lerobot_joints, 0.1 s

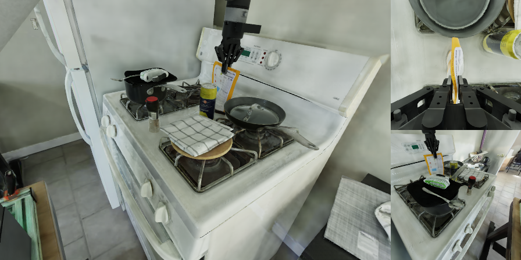R joints -177 -44 50 -92 -90 93, 770 173 176, -8 0 -100, -100 0 8, 8. Camera 245 -358 373, 50 67 -55, 82 -57 4
{"j1.pos": -177.2, "j2.pos": -43.6, "j3.pos": 49.8, "j4.pos": -91.7, "j5.pos": -89.8, "j6.pos": 92.7, "grip.pos": 9}

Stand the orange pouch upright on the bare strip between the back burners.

{"j1.pos": -177.2, "j2.pos": -43.6, "j3.pos": 50.0, "j4.pos": -91.9, "j5.pos": -89.8, "j6.pos": 92.7, "grip.pos": 4}
